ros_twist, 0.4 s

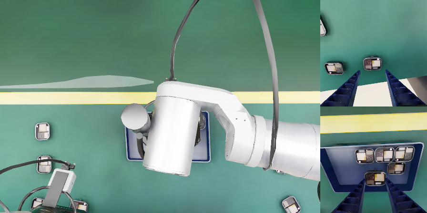R 296 -14 54, 0 0 -100, 1 -100 0, 44. L 121 218 46, 0 0 -100, -17 -99 0, 55. Camera 300 5 709, 11 1 -99, 0 -100 -1

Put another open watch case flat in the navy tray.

right_twist: {linear: {x: -0.005, y: -0.005, z: -0.013}, angular: {x: 0.00, y: 0.00, z: 0.00}}
right_gripper: {position: 0.031}
left_twist: {linear: {x: -0.003, y: 0.002, z: -0.034}, angular: {x: 0.00, y: 0.00, z: 0.00}}
left_gripper: {position: 0.055}
